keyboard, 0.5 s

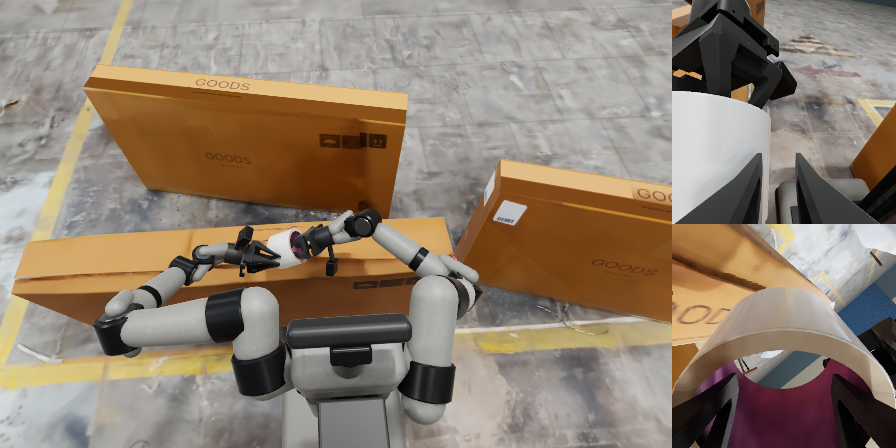R -127 1034 541, -86 50 -5, -33 -63 -70, 57. L -170 1009 488, 97 22 -7, -4 -14 -99, 21. Camera 1924, 0 86 51, 100 1 0

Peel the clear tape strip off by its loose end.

R> z33 L> x21
